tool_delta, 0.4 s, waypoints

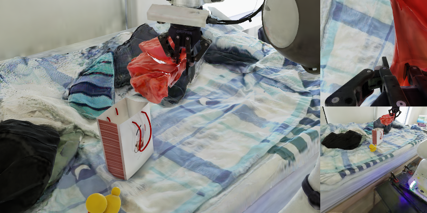R 58 392 937, -3 100 1, -93 -3 36, 22. Camera 652, 0 47 88, 100 0 0

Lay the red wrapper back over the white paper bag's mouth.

R559549496503500506479
